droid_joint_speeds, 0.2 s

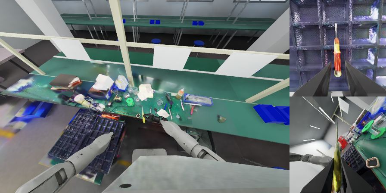R joints -6 -18 41 66 -64 -10 61, 445 67 137, 24 94 23, 57 6 -82, 19. L joints -2 48 -51 -74 127 -24 -44, 287 457 -117, 9 37 -93, 97 -25 0, 37. Torso joints -79. Base. Camera 157 62 896, 56 0 -83, -2 -100 -1

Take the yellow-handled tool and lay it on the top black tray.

[0.00, 0.00, 0.00, 0.00, 0.00, 0.00, 0.00, 0.97, -0.06, 0.11, 0.02, -0.30, 0.01, -0.07, -0.16, 0.56, 0.000, 0.000, 0.000, 0.00]
